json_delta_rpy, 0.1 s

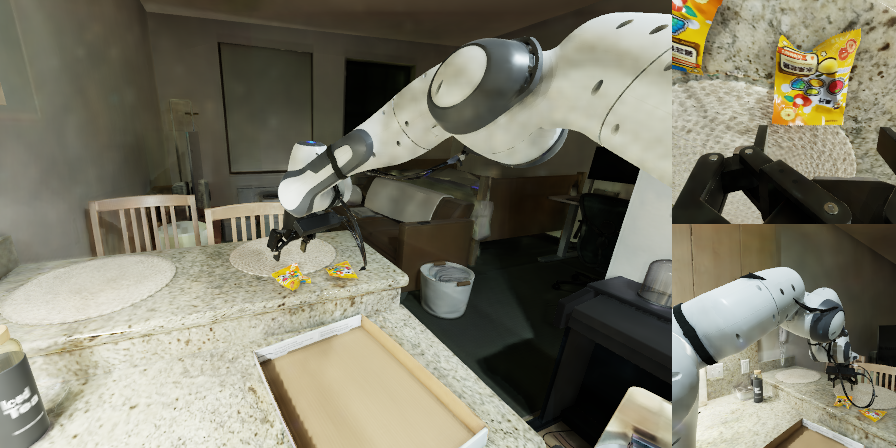R 836 -6 199, 30 3 -95, -14 99 -1, 90. Camera 101 361 555, 77 -56 -30, -58 -81 2

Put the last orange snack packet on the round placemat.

{"arm": {"position": {"x": -11.3, "y": 2.1, "z": 1.7}}}
